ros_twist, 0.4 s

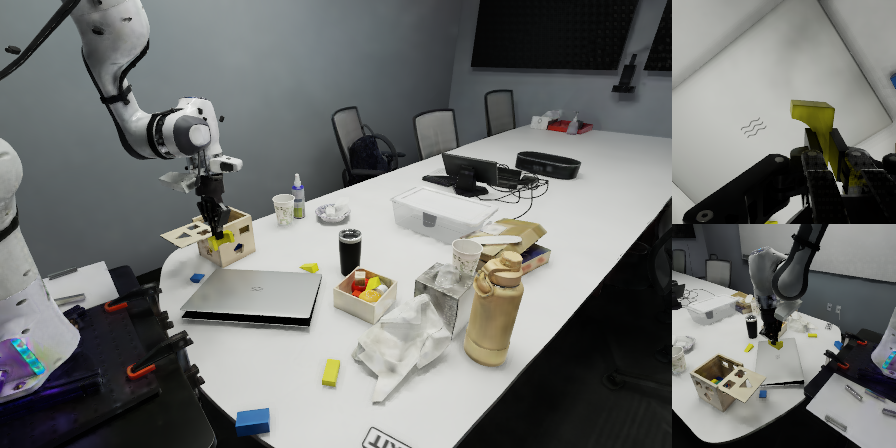R 406 201 200, -6 -11 -99, -15 98 -10, 13. Camera 128 -653 639, 56 70 -44, 77 -63 -1

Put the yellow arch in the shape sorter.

twist: {linear: {x: 0.093, y: 0.250, z: 0.019}, angular: {x: -0.14, y: -0.13, z: 0.13}}
gripper: {position: 0.000}
